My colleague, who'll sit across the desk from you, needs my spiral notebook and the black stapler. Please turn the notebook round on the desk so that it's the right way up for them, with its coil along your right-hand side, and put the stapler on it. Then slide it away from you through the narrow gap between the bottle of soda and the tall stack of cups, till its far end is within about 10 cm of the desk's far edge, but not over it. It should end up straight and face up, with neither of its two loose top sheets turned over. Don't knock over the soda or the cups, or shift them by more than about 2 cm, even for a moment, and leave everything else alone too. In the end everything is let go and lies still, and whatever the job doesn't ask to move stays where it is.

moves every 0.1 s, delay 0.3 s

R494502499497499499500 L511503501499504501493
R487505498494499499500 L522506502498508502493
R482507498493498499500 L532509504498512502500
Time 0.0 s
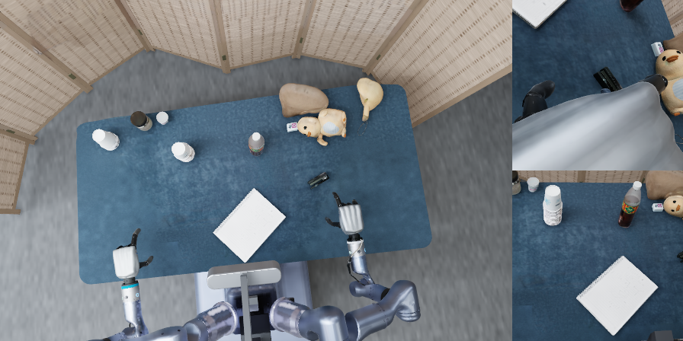C581 R579815266453573550518453586098e614751190 L397809230528581551469457585105e383742158

R481508497492498498500 L535510504498513502500
R484506497493498498500 L529508503498511502500
R483506498492498499500 L529508503498511502500
R482508498491498499500 L534509503497512502500
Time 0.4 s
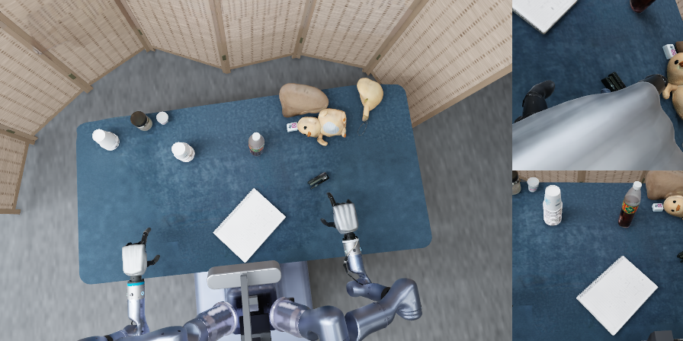C581 R574817265454578543515459590098e614749192 L406812231531584545481459589100e383743160

R484506498493498499500 L530508502498511501500
R484506498493499498500 L529508503498511502500
R481507498492499498500 L533510503497512503500
R482505498493498500500 L531508503498511501500
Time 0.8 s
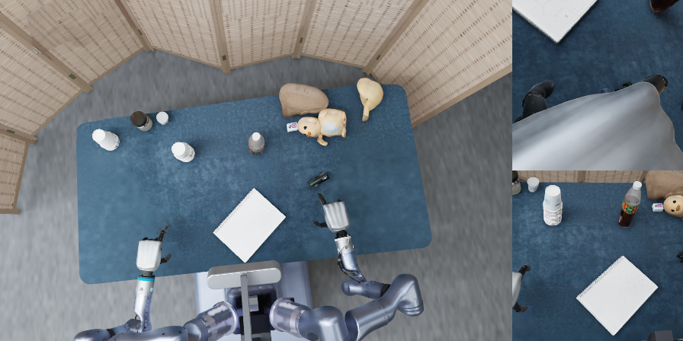C581 R566820264455583532512470595098e614746196 L418815232535586537497461592100e383744165

R484505498493498499500 L529508502498511502500
R483507498492498498500 L532509503498512503500
R483505498493499499500 L530507502498511501500
R483506498493499499500 L530508502498511502500
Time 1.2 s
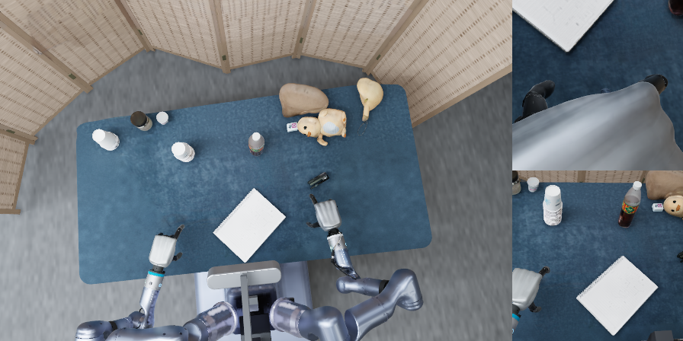C581 R559823263457587522509479597098e612745200 L430819233537588529513464593100e383746171

R480507498492498499500 L533510503497512503500
R482506498493498499500 L530508503497511501500
R482506498493498499500 L529508503498511502500
R480507497491498499500 L532509503498512503500
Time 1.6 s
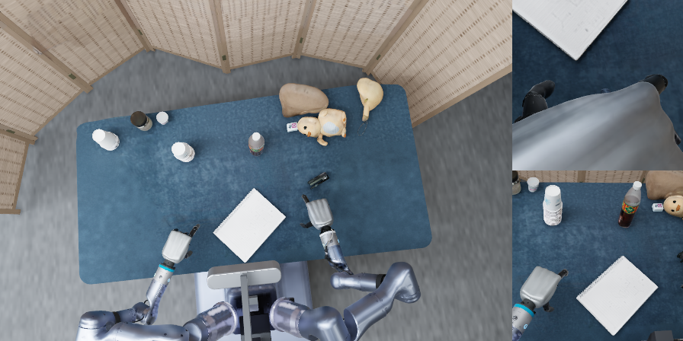C581 R553826262459591512506490599098e610744206 L442823235537591520529468590100e384747178

R481505497492498500500 L529507503498510502500
R482506497493498499500 L529507504498510502500
R481508497492498498500 L533509504497512502500
R481506497493499499500 L529507503498511502500
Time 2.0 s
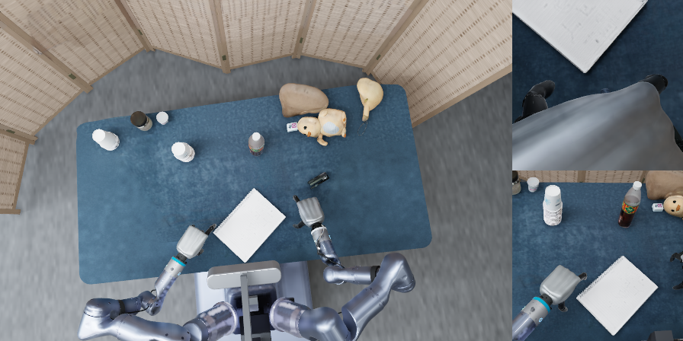C581 R545828261461592501503501600098e606742213 L454826236537592511544472585100e386749186

R482509498493499499500 L528509503498511502500
R483512498493498499500 L529511503498511503500
R484511498494498499500 L528510503498510502500
R491507499496499499500 L515506502499506501500
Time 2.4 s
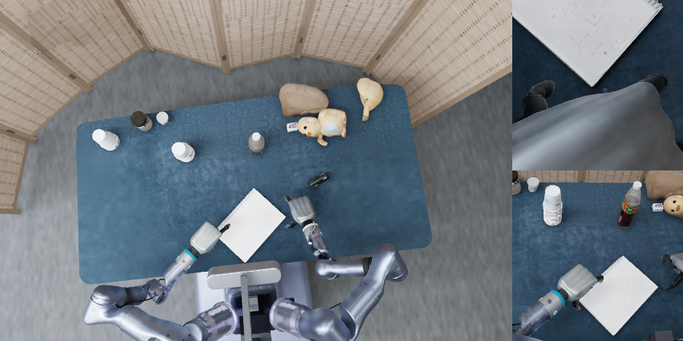C581 R538832260463592490501511599098e600741220 L466829237535594502558477578100e390750195

R495508500 L508509501499503501500
R498510500 L507513500499502501500
R498510499499500500500 L508513500499502500500
R499509499 L506511500500502500500
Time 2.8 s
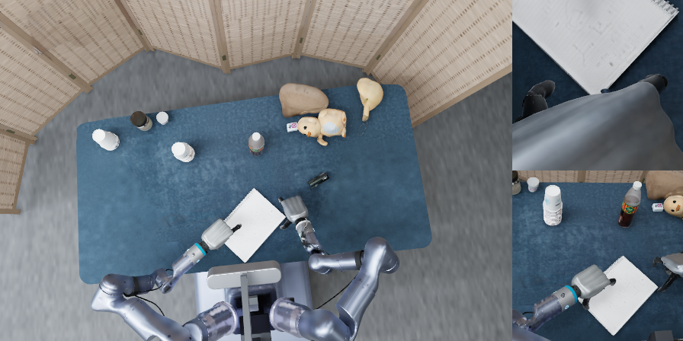C581 R533835259465592483499518598098e595742225 L475833238532595496567480571100e394751202

R499507499499500499500 L505508500
R499506499 L504506499500502500500
R500505501 L504506500
R500505500 L504506499
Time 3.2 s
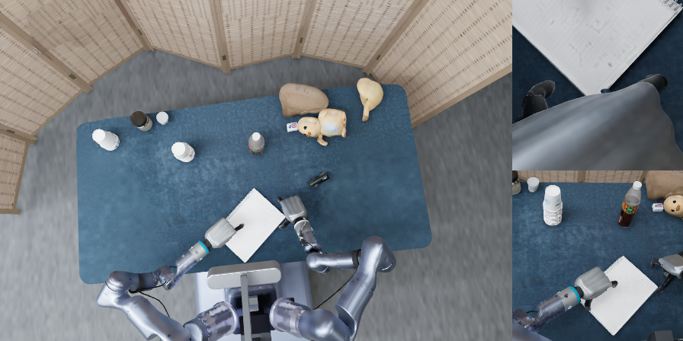C581 R532839259465592482499519598098e594745226 L477838239532595495569481570100e397755204

R499505499499500500500 L504506499499502500500
R499505499 L503506500
R500503500 L502504500
L502501498
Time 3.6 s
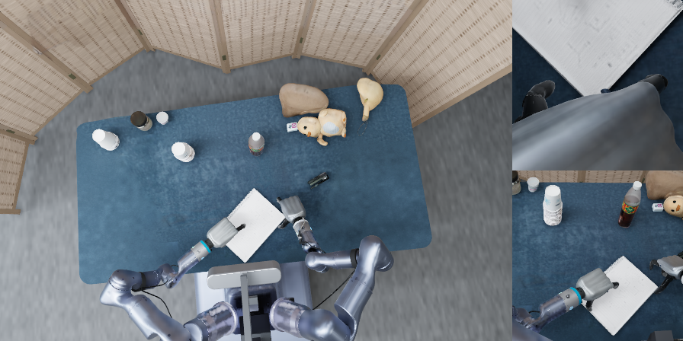C581 R532841259466592482499519598098e593746226 L478840239532595494570481569100e398757204

hold
hold
hold
hold
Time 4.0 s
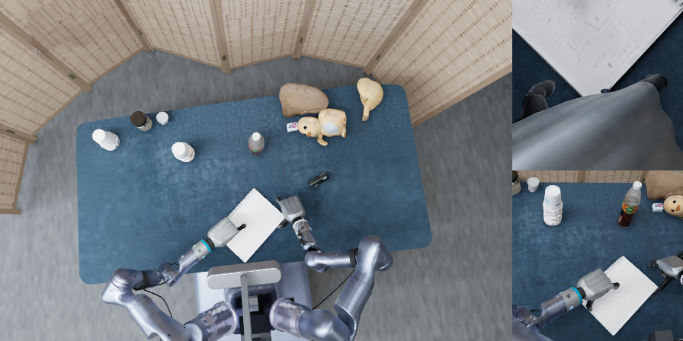C581 R532842259466592481499520598098e593747226 L479841239531595494571481568100e399758205

R500507499 L500506499
R500511498 L499511499
R500509497 L499509500
R501505497 L498505498
R502504495 L496505496
R502502496 L496505496
R501502496 L494507495
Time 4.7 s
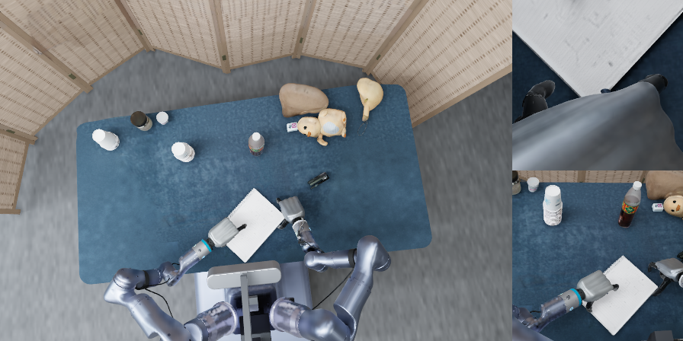C581 R532845259466592481499520598098e592749225 L479844239532595494571481568100e400760205

R501502495 L493508494
R501503495 L492509494
R501502496 L491510493
R501502495 L490511492498500503500
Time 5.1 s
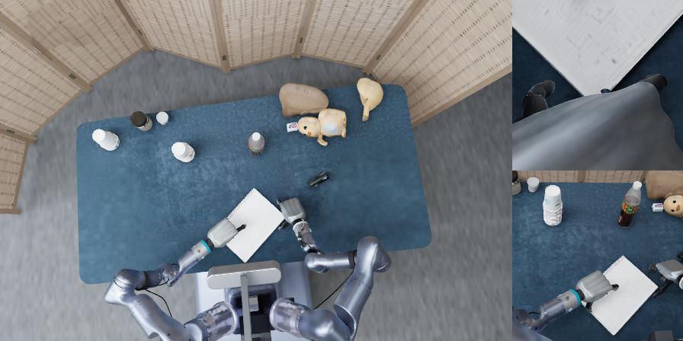C581 R532846257466592481499520598098e593750225 L479844239533594495570479568100e400760204

R502502496 L491512493498500503500
R500501497 L492512493498500503500
R500501498 L492511494498500504500
R500501498 L492512494498500504500
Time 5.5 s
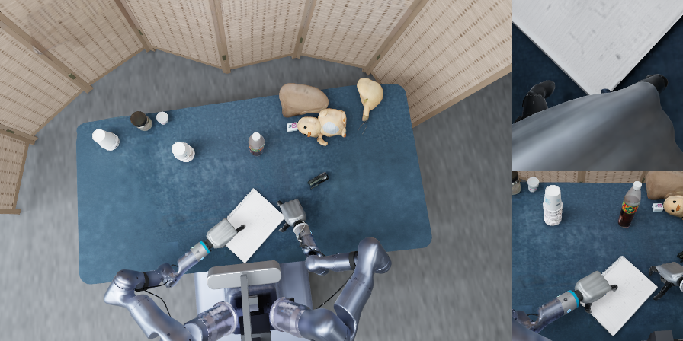C581 R533847256466592481499520598098e593752224 L478843238534594496570477568100e400761204

R500501498 L492512494497500503500
R500501498 L492512494497500503500
R500501498 L492512494497501504500
R500501498 L492512494497501504500
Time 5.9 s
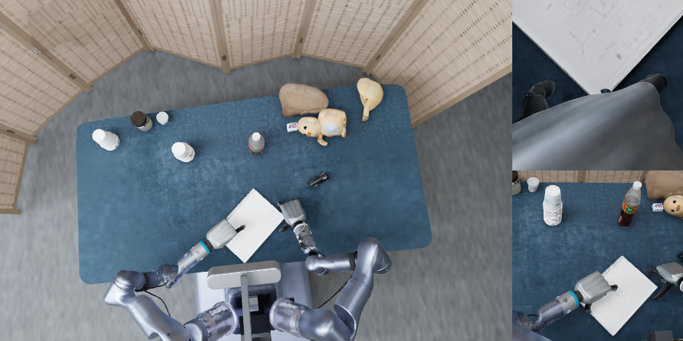C581 R533847256466592481499520598098e594752223 L478843238535594496570477568100e400761203

R500501498 L492512494498500504500
L492512494498500504500
L492512494497500504500
L492512494497500504500
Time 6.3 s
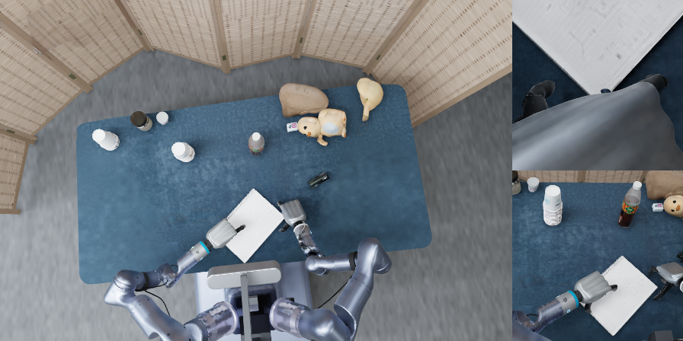C581 R533847255466592482500519598098e594752223 L478843238535594496570477568100e400761203

L492512494497500504500
L492512494497501504500
R500501498 L492508494497501504500
R500501498 L492506494498501504500
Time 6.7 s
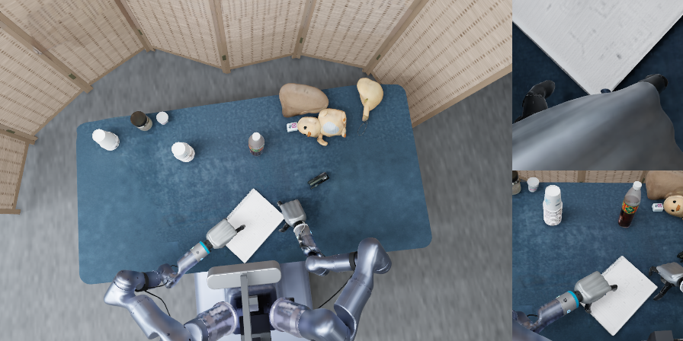C581 R533847255466592482500520598098e594752223 L478843238535594496570477568100e400761203

R500502498 L493503495498500503500
R500502498 L497497498
R501502497 L499494501
R501502497 L499496502
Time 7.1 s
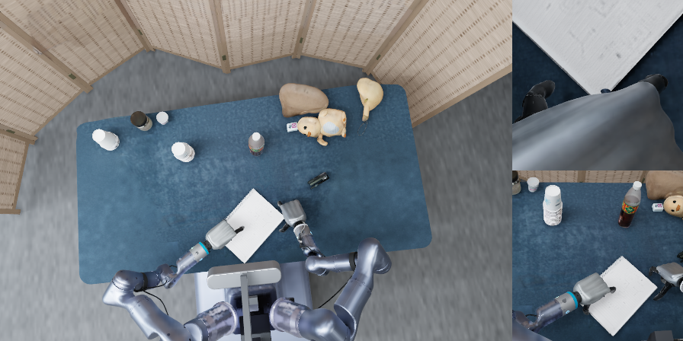C581 R533847255465592482500519598098e594752223 L476845236531595494571481567100e399760203

R501503497 L499499502
R501504496
R501504496
R501504496
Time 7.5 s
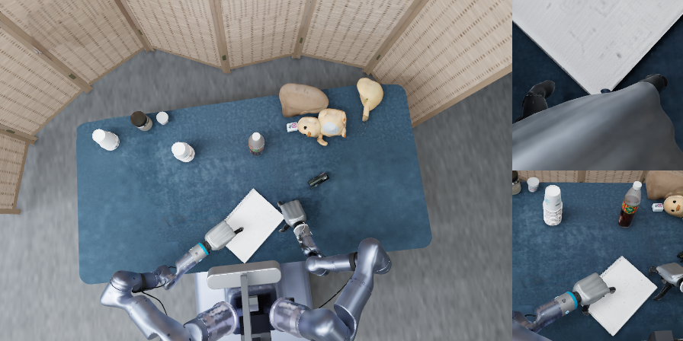C581 R533847255465592482500519598098e594752223 L476843236531595493571481568100e398758203

R501504496
R501504496
R501504496
R501504496
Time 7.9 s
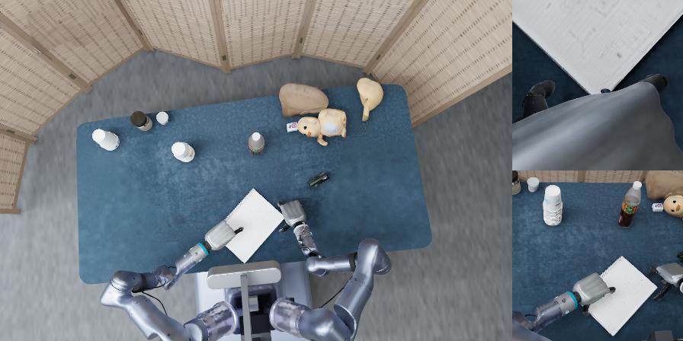C581 R533847255465592483500518598098e594753223 L476843236531595493571481568100e398758203

R501504496
R501504496
R501504496
R501504496
R501504496
R501504496
R501504496
R501503496 L497500497
R501502496 L494501495
R501501496 L493504494
R501500496 L494506495
R501500498 L497504496
R501500499 L499504496
R500499500 L499504496
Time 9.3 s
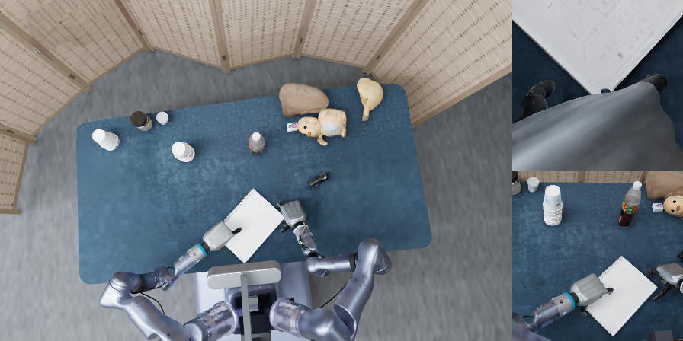C581 R533847255465592482500519598098e594753223 L474844235531595494571481568100e398758202

R499498500 L498504495
R499498501500499500500 L498504496
R498498503 L497504496
R497498504 L498504495
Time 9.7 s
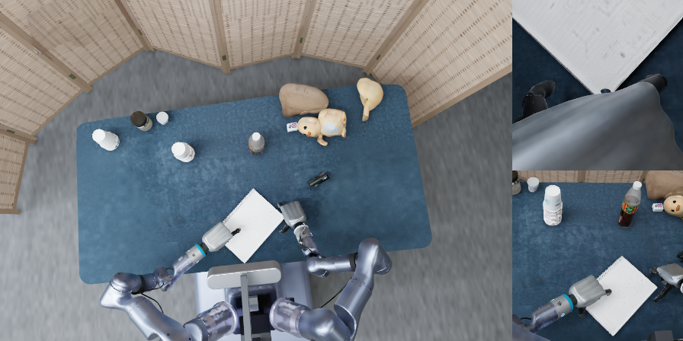C581 R533847254465592481500520598098e594752223 L473846234531595494571481568100e398759202

R497498504 L498504496
R497498503 L498504496
R497498503 L499504496
R497498503 L499504496
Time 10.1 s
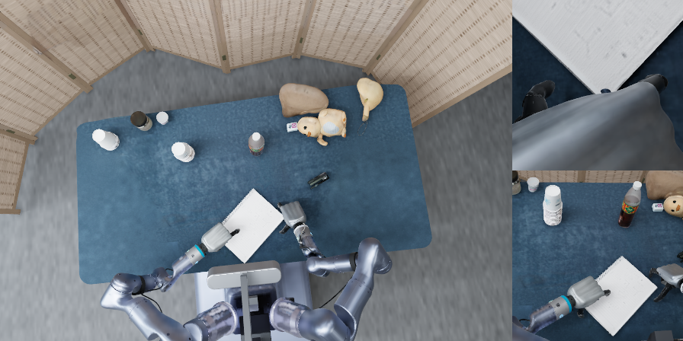C581 R533847254466592480499521598098e594752223 L472846234532595495571480568100e398760201

R497498503 L499504496
R497498503 L499504496
R497498503 L499504496
R497498503 L498504496
R497498503 L499504496
R497498503 L499504496
R497498503 L499504496
R497498503 L499504496
R497498503 L499504496
R497497503 L499499496
R497496503 L499494496
R497497503501498500500 L506495504
R497499503 L514499511
R498499498 L511500513500499500500
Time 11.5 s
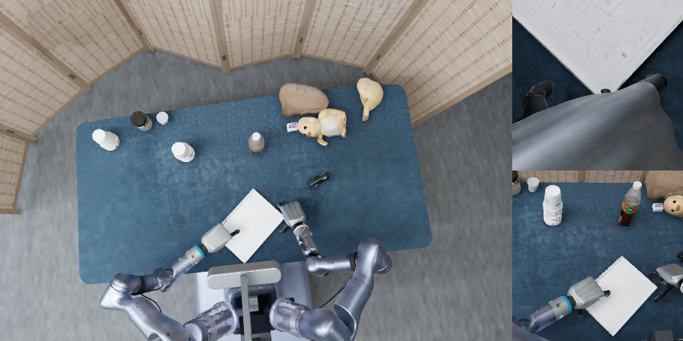C581 R533847254466592480499521598098e594751223 L472846233531595494571481568100e398760201

R499498493 L503500513500498500500
R502498488 L495500515500496500500
R505498487 L492500515500494500500
R506498486 L489500518500493500500
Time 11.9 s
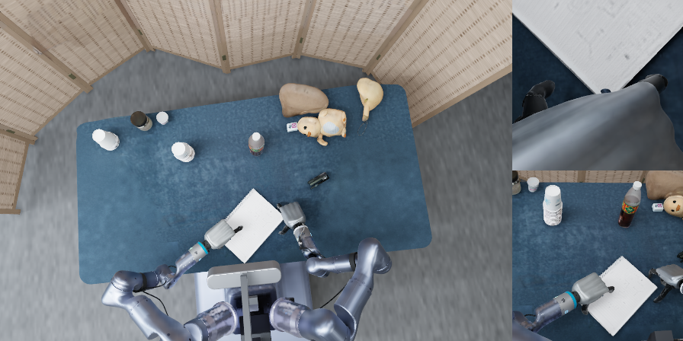C581 R533847252466592480498521598098e594752223 L475845238531595494570481569100e399759203

R505498484 L487500520500493500500
R504498484501498501500 L488500520500494500500
R504498484 L490500520500494500500
R504498483 L491500521500495500500
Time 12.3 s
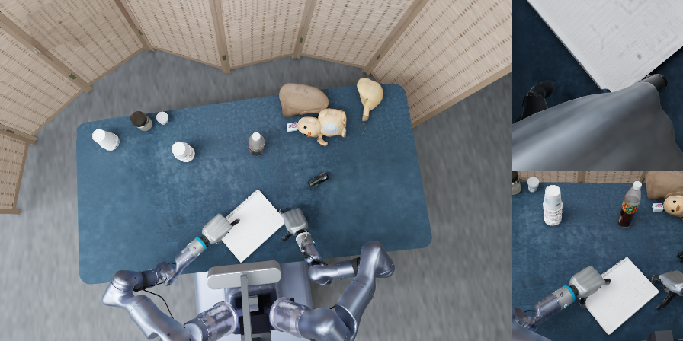C581 R535847246466592480498521598098e597754220 L472845244532595496564481574100e399759203

R503498482501499500500 L493499521500495500500
R502498483501498500500 L495500521500496500500
R501498483501497500500 L496500521500496500500
R500498483501496500500 L498500521501497500500
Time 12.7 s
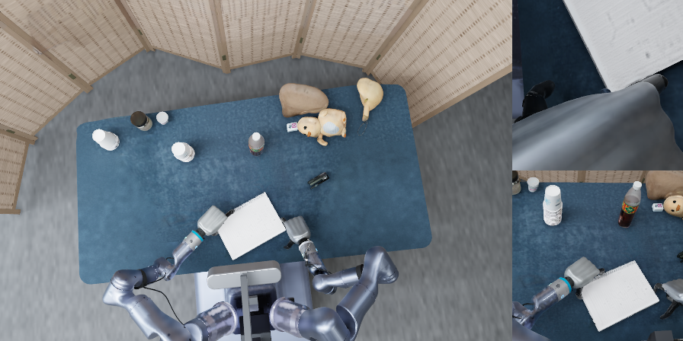C581 R537847237466592479496521598098e600755215 L467845253532595499558482579100e399759204

R500498483501496501500 L500500520500498500500
R498498484501496501500 L501500518500498500500
R498498485501496500500 L502500518
R497498487501495500500 L503501516499498500500
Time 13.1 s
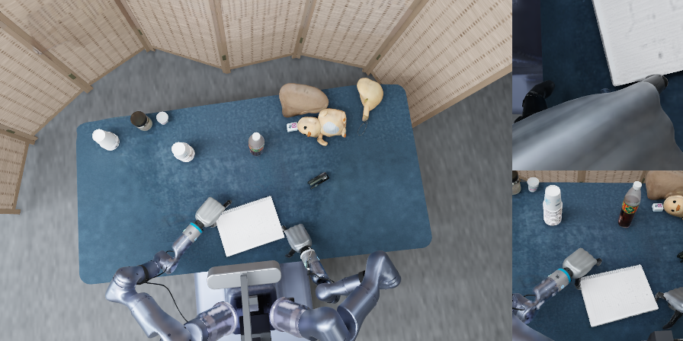C581 R538847229467592478492521597098e602757211 L465845262532595501554481582100e401759206

R496498488501495501500 L504501515
R500498494501498501500 L499501507500499500500
R504498500501502500500 L493501501500498500500
R503488510503501501500 L493491493498497500500
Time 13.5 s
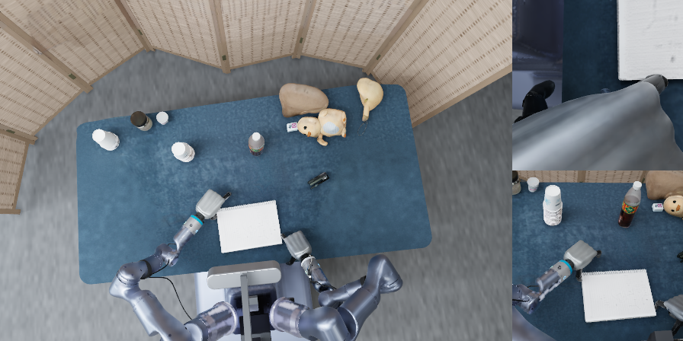C581 R538847222469592475486521597098e604758208 L465845270531595502551481584100e403759209

R500478517505498502500 L495481488497496501500
R495483530508493504500 L493486479494492502500
R491493539510490506500 L489497470490489503500
R495497533510492503500 L492502474491491502500
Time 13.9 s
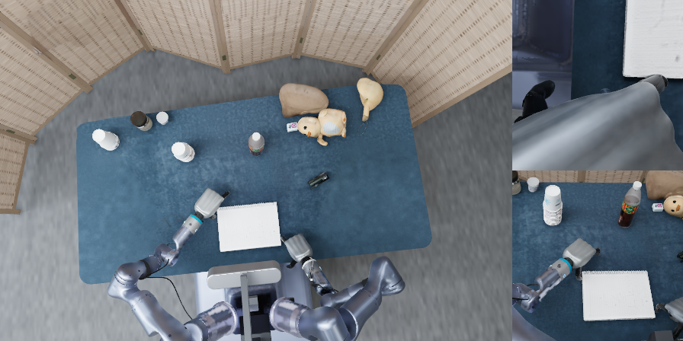C581 R538844220467591475485521597098e605757208 L464842269531595502549483585100e402757208

R494496532510491503500 L492500476492491502500
R490497537510489506500 L490500469491490503500
R494496533510491504500 L491501475492491502500
R494496530509492503500 L491501477492491502500
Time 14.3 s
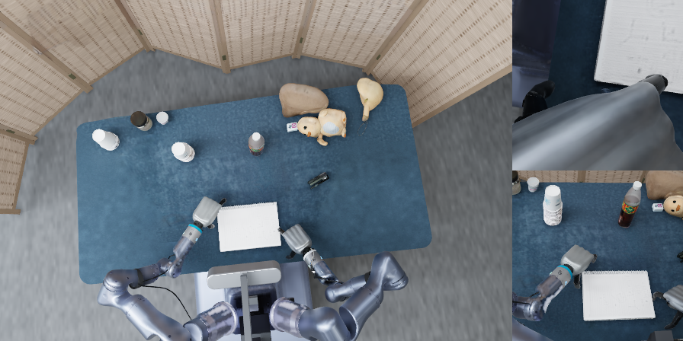C581 R535842231463591479473511596098e604751212 L462840259526596495539494592100e396752205

R492496531509491505500 L492500475492491503500
R491495531509491504500 L493501475492492503500
R494496519507494502500 L495501486496495502500
R494497517506496503500 L496502489497497501500
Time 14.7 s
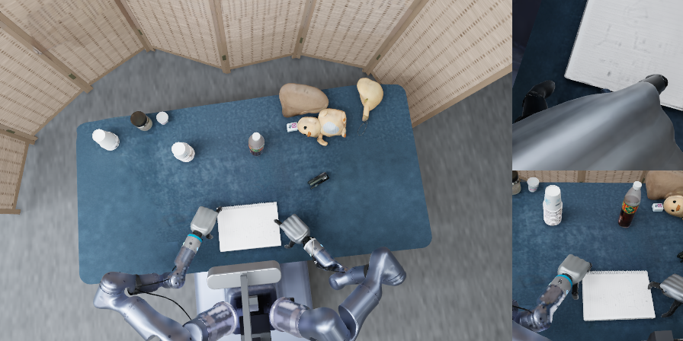C581 R532842242459590483462500592098e602750216 L459839248523596488528506596100e395750204

R494498517505496503500 L497503487496497501500
R495498517506495502500 L497504486496496502500
R494497514505496502500 L498503489497497501500
R495497512504497502500 L499503491497497500500
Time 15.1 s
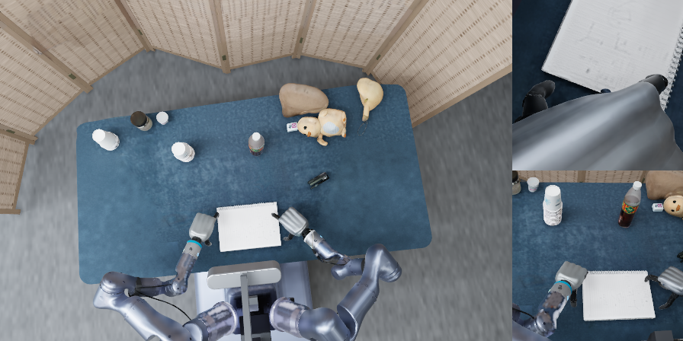C581 R531843249456589485455493589098e600751218 L457840242522596483521513597100e395750204

R496496511504497502500 L498502492498498501500
R496496511504497502500 L499502492498498501500
R496497510504497502500 L499502492
R496497510504498502500 L499502492498498500500
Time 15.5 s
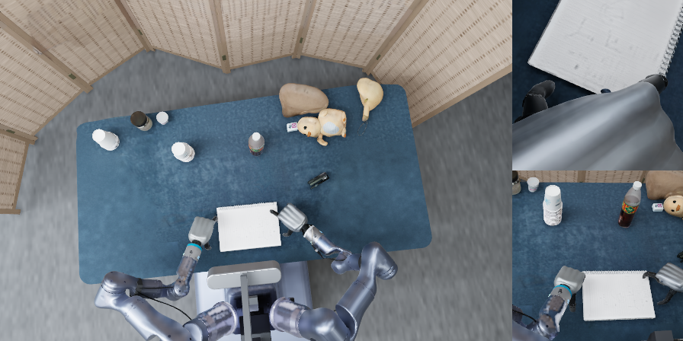C581 R529844253455588486452489587098e597753219 L456841239521596480516517597100e395752204

R496496507503498501500 L499502494
R497495505502498501500 L500501496
R498495505 L500501497
R499496505 L500501498
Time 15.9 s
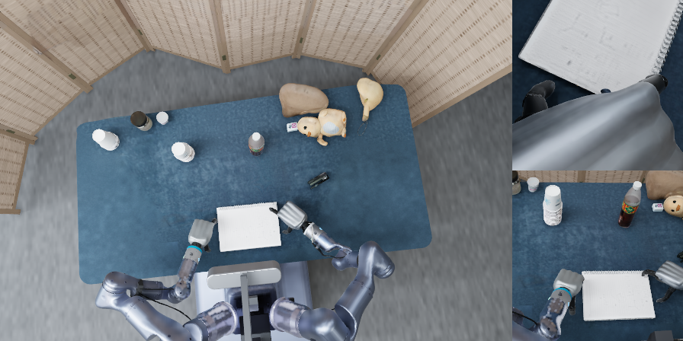C581 R529845255454588487450486585098e596754220 L455841237521596479514519597100e396753203

R498495504
R497495504
R498496503
R499497502
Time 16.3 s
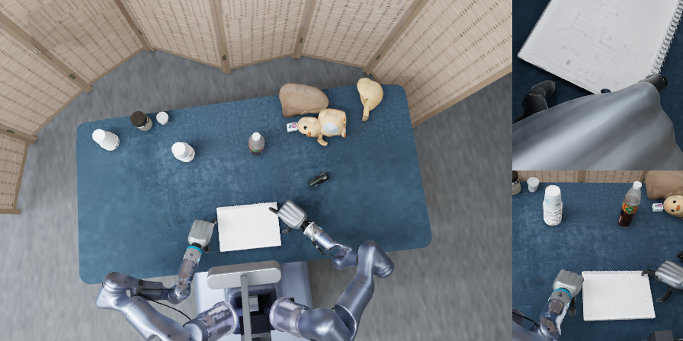C581 R529845255454588487449486585098e596754220 L455842236521595479513519597099e396753203

R500499502
hold
hold
hold
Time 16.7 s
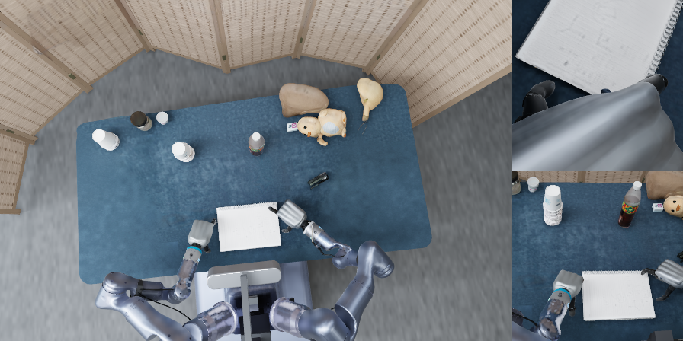C581 R528844256454588488449485585098e596754220 L455842236521595478513519597099e395753203

hold
R499507497 L500507498
R499514494 L500514495
R496511490500497500500 L504510500499501500500
R492504488500495500500 L507502508500502500500
R488500485500494500500 L505498513
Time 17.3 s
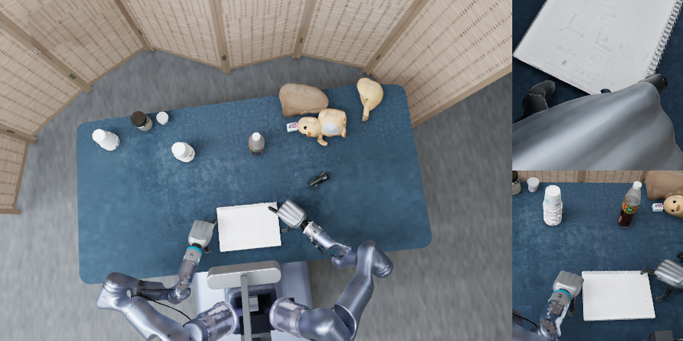C581 R528845256453588489449484584098e595755220 L455844235521595479514519597099e396754203

R486500480500493500500 L501500512500499500500
R483500476499491500500 L500500514
R481500475499490500500 L501499514500498500500
R479500475500489500500 L502499514
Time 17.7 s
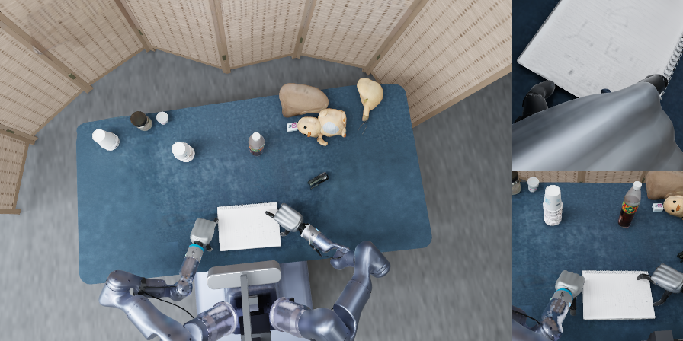C581 R525847251455588486443483581098e594758220 L456845238520595478514519597099e397755204

R479500475500488500500 L502499515
R476500474499487500500 L503499516500499499500
R475500474499486500500 L503499517
R473500475500486500500 L504499517
